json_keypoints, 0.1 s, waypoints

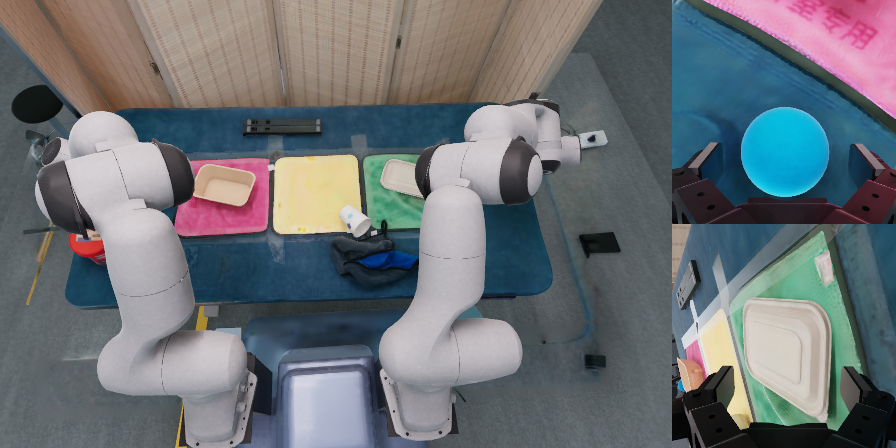R 571 -435 76, 25 77 -59, -26 -53 -81, 73. L 524 503 39, 16 -27 -95, -85 -52 0, 85. Camera -119 -32 1081, 46 -3 -89, -4 -100 1
{"right": {"points": [540.5, -527.4, 146.3, 583.2, -410.5, 113.3, 558.8, -459.9, 38.2]}, "left": {"points": [504.6, 534.9, 152.6, 479.5, 475.5, 38.6, 569.0, 530.4, 38.6]}}

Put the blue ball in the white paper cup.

{"right": {"points": [512.7, -470.4, 189.6, 578.6, -367.5, 142.6, 526.8, -421.4, 68.9]}, "left": {"points": [504.7, 533.3, 144.3, 481.5, 473.6, 30.2, 570.2, 529.1, 31.0]}}
